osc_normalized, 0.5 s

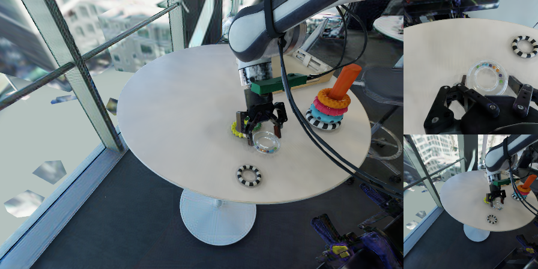R 517 145 11, -60 9 -80, 15 99 -1, 88. Camera 276 493 443, 60 -33 -73, -48 -88 1

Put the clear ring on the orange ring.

[0.001, -0.002, -0.003, -0.008, -0.007, -0.001, -0.99]
